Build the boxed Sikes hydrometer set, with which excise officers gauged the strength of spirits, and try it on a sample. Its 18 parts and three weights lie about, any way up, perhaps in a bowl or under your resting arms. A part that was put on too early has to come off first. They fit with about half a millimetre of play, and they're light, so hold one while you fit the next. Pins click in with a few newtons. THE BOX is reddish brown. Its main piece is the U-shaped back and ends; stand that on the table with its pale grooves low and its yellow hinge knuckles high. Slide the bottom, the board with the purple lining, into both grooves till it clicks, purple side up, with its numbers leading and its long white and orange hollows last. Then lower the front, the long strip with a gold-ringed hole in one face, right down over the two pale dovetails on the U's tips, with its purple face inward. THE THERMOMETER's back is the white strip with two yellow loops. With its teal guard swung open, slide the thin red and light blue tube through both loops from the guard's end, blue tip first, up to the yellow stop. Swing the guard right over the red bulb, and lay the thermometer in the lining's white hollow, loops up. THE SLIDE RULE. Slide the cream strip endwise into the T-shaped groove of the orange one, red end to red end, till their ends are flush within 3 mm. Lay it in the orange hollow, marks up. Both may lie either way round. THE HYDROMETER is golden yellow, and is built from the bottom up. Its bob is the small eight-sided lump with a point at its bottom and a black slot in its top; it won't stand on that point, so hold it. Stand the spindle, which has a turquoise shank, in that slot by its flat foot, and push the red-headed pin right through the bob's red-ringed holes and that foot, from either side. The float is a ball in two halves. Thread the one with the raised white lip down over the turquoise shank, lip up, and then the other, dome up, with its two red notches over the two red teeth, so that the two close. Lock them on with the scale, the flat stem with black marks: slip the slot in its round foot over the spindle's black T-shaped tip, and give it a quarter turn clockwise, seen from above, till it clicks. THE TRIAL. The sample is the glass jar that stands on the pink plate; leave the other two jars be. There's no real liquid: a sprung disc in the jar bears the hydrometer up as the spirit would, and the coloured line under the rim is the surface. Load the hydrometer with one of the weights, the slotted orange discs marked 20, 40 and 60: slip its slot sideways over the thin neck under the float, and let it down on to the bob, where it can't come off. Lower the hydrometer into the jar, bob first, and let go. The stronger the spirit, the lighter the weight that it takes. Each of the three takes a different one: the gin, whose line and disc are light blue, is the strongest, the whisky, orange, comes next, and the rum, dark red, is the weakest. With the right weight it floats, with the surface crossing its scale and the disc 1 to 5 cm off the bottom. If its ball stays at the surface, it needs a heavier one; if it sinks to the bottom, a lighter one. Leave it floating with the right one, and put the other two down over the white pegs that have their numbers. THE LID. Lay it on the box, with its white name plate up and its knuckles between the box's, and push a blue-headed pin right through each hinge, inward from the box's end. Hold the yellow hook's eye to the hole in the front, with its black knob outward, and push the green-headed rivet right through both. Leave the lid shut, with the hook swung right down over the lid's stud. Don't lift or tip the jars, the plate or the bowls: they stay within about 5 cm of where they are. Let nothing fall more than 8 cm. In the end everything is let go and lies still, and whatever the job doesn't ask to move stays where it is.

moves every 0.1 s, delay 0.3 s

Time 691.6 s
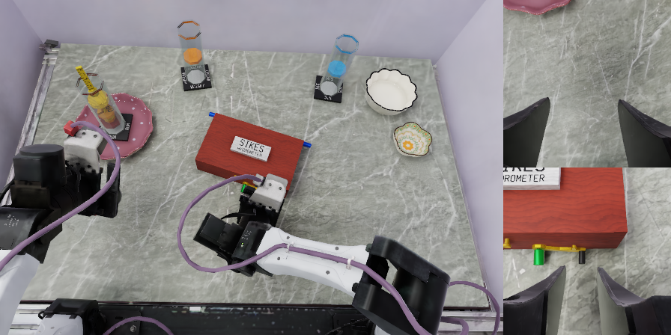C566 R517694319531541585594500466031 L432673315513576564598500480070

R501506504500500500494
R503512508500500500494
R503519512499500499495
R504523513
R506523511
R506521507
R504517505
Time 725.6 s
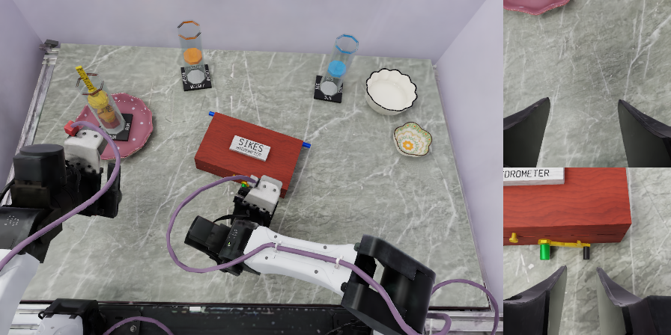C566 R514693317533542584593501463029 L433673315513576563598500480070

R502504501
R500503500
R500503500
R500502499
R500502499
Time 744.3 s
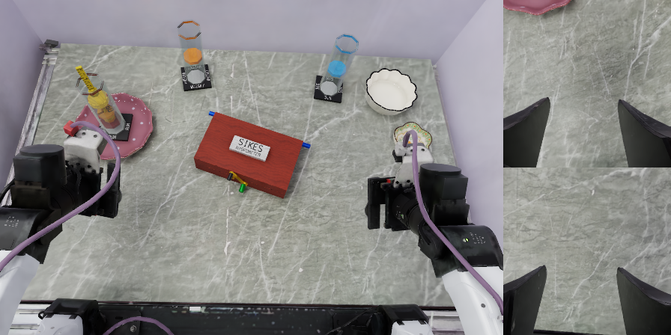C566 R577674308497579562599496510070 L433673315513576564598500480070

R494494509504497503500
R496495507503498502500
R498498504
hold
hold
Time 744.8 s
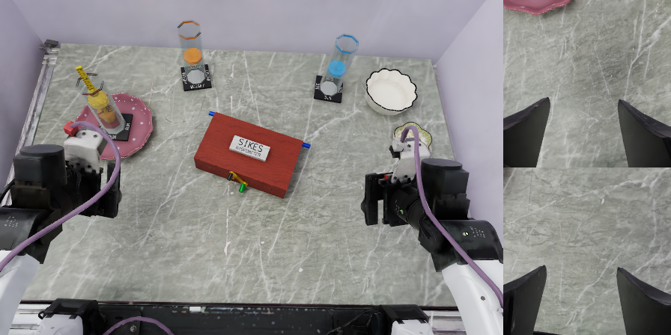C566 R574673311491577563599500515070 L433673315513576564598500480070

R501501498
R501501498
R501501498
R501501498
R501501498
R501501498
R501501498
R501501498
R501501498
R501501499
R501501498
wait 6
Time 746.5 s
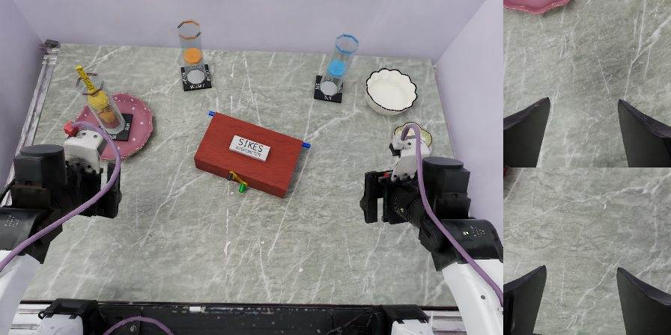C566 R574673311490577563599500516070 L433673315513576564598500480070

hold
hold
hold
hold
hold
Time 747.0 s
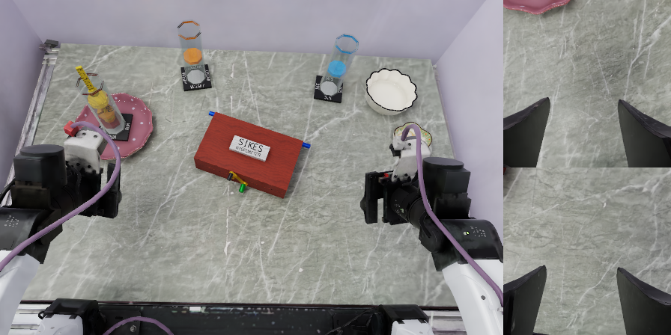C566 R574673311490577563599500515070 L433673315513576564598500480070

done
